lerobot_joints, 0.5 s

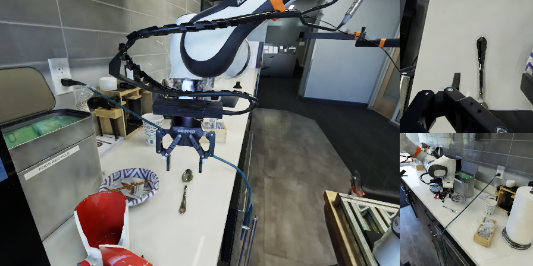R joints 2 8 0 -124 15 129 65, 538 62 93, -6 20 -98, 96 30 0, 75. Camera 370 468 387, 28 -87 -40, -94 -33 5
{"j1.pos": 2.1, "j2.pos": 8.0, "j3.pos": 0.2, "j4.pos": -124.1, "j5.pos": 15.0, "j6.pos": 129.0, "j7.pos": 64.6, "grip.pos": 85}

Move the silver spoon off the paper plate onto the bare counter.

{"j1.pos": 2.4, "j2.pos": 4.1, "j3.pos": 0.0, "j4.pos": -125.6, "j5.pos": 12.7, "j6.pos": 127.0, "j7.pos": 66.5, "grip.pos": 99}
